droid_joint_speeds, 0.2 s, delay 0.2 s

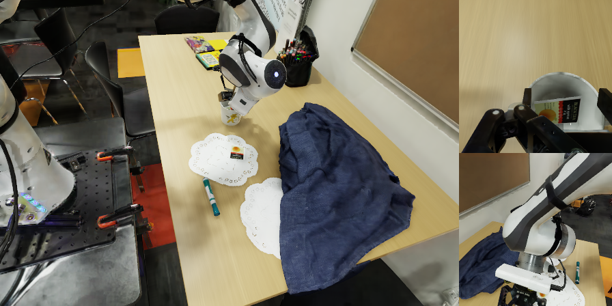R joints 30 44 -21 -105 82 121 40, 597 259 108, 0 72 -69, 100 1 0, 73. Camera 274 -465 654, 29 62 -73, 94 -34 8

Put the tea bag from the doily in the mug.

[0.22, -0.24, -0.22, -0.28, -0.32, 0.35, 0.46, 0.16]
